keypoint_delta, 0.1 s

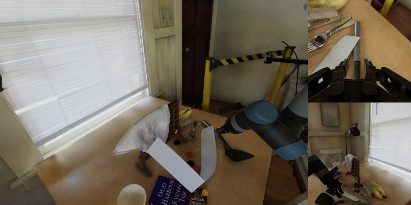R 289 499 575, -8 77 63, 97 -10 24, 32. Camera 581, -5 48 88, 100 10 0

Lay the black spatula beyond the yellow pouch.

R505548501500500499500500499
